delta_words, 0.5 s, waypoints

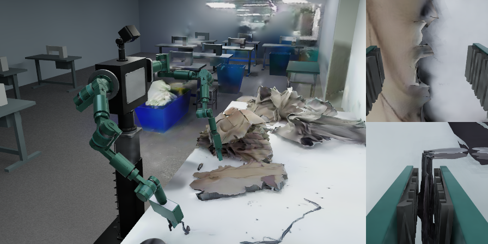R -45 957 1242, 25 93 28, 76 -1 -65, 10. L 236 923 1869, 22 96 -19, -6 21 98, 56. Camera 1015, 0 34 94, 100 0 0

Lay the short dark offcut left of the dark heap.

R down 2 close 10 L right 2 down 5 away 1 tipaway 0 close 1
